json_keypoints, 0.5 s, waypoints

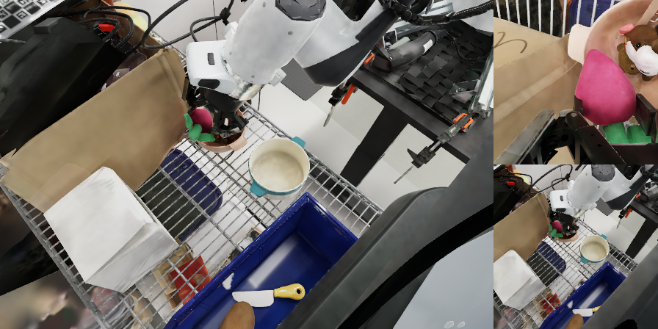R 725 -213 82, 30 -37 -88, -19 88 -44, 53. Camera 893 129 611, -30 -34 -89, -76 65 0
{"arm": {"points": [689.5, -168.4, 187.1, 731.8, -245.4, 97.6, 718.3, -181.4, 65.8]}}

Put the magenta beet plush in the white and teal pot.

{"arm": {"points": [686.7, -167.3, 216.9, 725.6, -224.4, 117.5, 719.0, -195.6, 103.7]}}
